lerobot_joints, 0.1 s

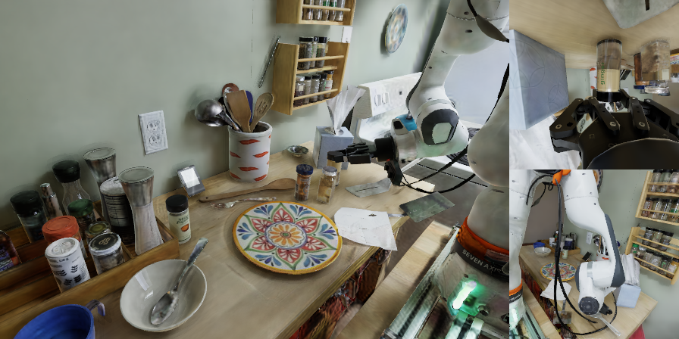R joints -24 12 -25 -152 95 103 -158, 426 -151 103, 80 52 -30, -52 85 8, 51. Camera 24 616 467, 64 -62 -46, -69 -73 3
{"j1.pos": -23.6, "j2.pos": 12.0, "j3.pos": -25.2, "j4.pos": -151.5, "j5.pos": 94.8, "j6.pos": 102.8, "j7.pos": -158.3, "grip.pos": 57}

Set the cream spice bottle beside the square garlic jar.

{"j1.pos": -23.2, "j2.pos": 12.4, "j3.pos": -24.5, "j4.pos": -152.3, "j5.pos": 96.4, "j6.pos": 101.5, "j7.pos": -160.4, "grip.pos": 13}
